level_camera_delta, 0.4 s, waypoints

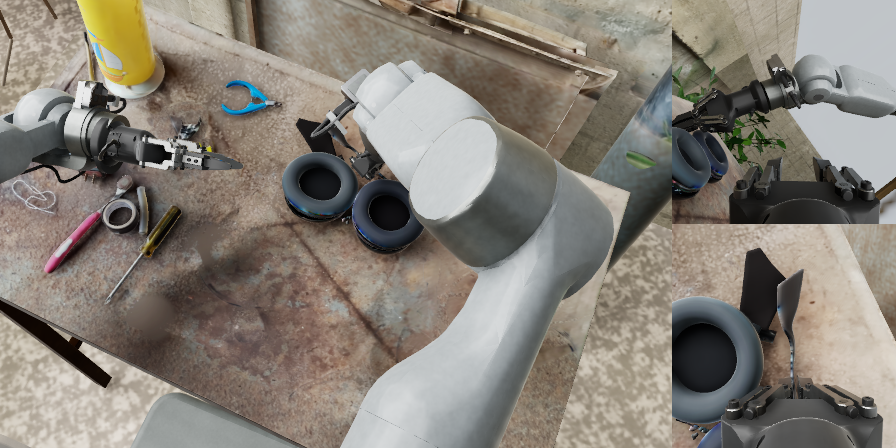R 59 947 561, -5 96 27, 74 -15 66, 8. L -142 782 470, 95 -14 -29, -27 -82 -51, 38. Camera 960, 0 90 44, 100 0 0

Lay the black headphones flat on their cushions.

R500448502500500500492 L500500500500500500501
